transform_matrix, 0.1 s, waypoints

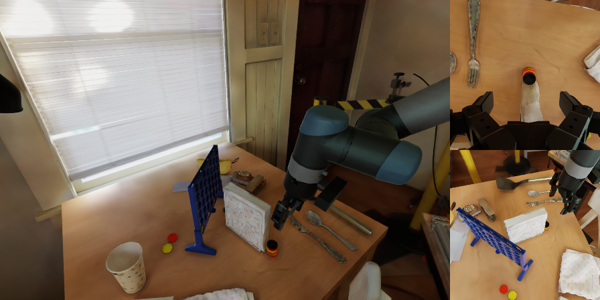R 493 88 163, 19 -7 -98, 33 94 0, 85. Camera 424 532 591, 42 -78 -46, -89 -45 -6
matrix: -0.925 0.329 0.188 0.493 0.322 0.944 -0.068 0.088 -0.200 -0.003 -0.980 0.163; gripper: 0.085

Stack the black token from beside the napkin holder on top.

matrix: -0.924 0.328 0.195 0.493 0.321 0.945 -0.067 0.088 -0.206 0.001 -0.978 0.166
